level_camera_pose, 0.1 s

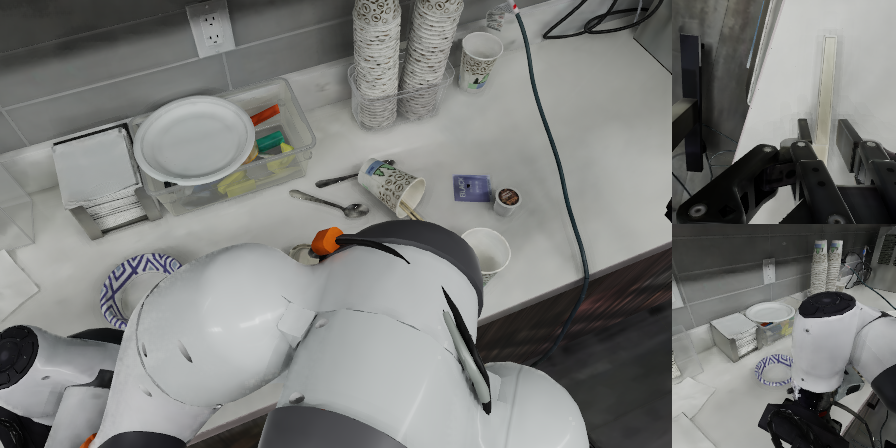R -336 887 173, 1 100 0, -65 0 76, 26. Camera 907, 0 85 52, 100 0 0
R416722293501600500435500576026

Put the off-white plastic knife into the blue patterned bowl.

R416724293500600500435500576026
